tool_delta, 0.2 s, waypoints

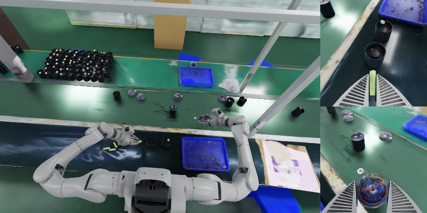R 356 1183 674, -45 74 51, 75 -1 67, 68. L -134 1199 493, 55 83 14, 29 -4 -96, 12. Camera 1301, 2 83 55, 100 -2 0

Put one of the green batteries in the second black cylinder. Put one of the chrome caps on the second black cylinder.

R501431499517500482489 L545498513499501509494
